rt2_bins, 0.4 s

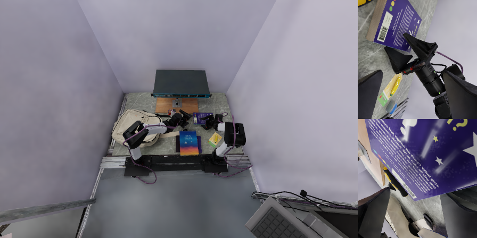R 347 -242 36, 64 36 -68, -63 -25 -73, 69. L 313 -104 146, 67 -60 -44, 31 -32 90, 84. Camera -180 12 975, 51 -3 -86, -2 -100 3

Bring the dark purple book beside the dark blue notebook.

0 141 128 146 129 108 128 52 131 113 113 96 157 150 10
